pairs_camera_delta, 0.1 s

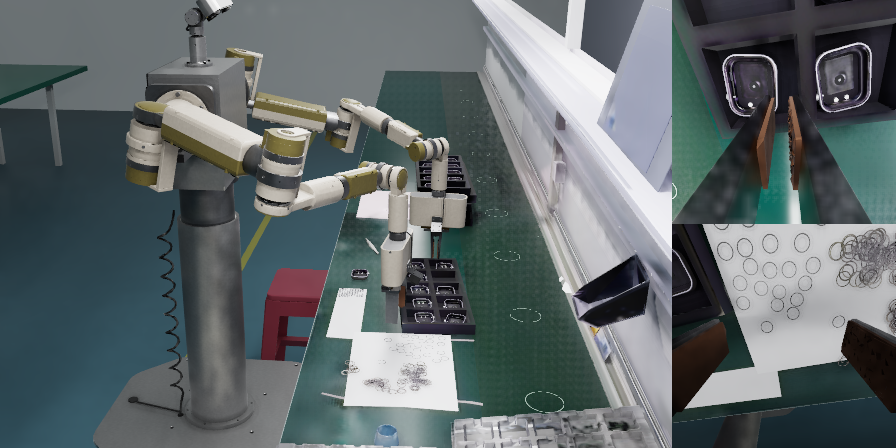R 133 188 1735, 1 95 32, -27 31 -91, 84. L 274 79 2159, 0 94 34, -99 -6 15, 9. Camera 869, 0 -94 -34

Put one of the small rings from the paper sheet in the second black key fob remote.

R: position x=-12 y=+33 z=+43 rotation rx=+0.8 ry=-0.1 rz=+0.6 | L: position x=+0 y=+0 z=+0 grip=-1
